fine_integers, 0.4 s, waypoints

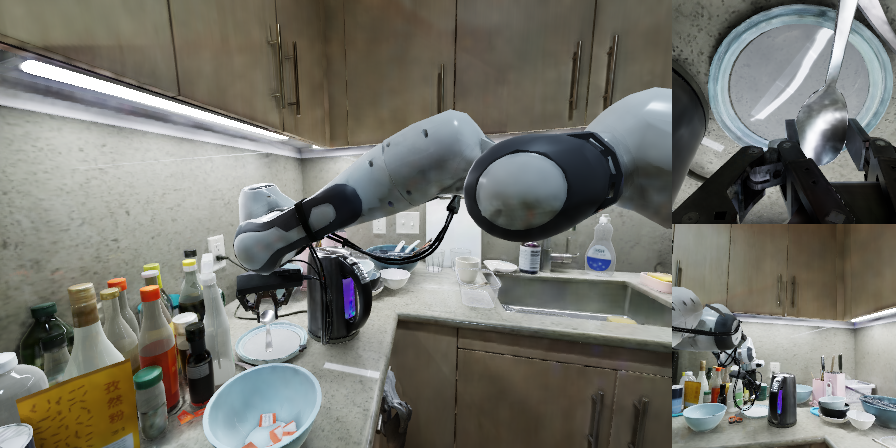R 808 227 96, 25 -9 -96, 33 95 0, 39. Camera 169 468 426, 80 -59 -15, -60 -80 -4
80847,22668,9624,4754,28396,-679,3922

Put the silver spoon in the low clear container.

79633,22001,11684,4792,28430,-645,4
